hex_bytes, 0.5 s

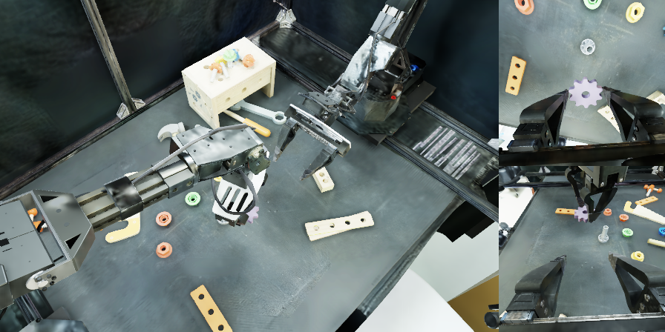R 84 639 419, -62 40 -68, -74 1 68, 63. L -11 648 325, -6 100 4, 40 -1 92, 51. Camera 765, 0 84 55, 100 0 0

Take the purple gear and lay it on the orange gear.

8378239287F67DE8040008088F37D87F67E97B4D62
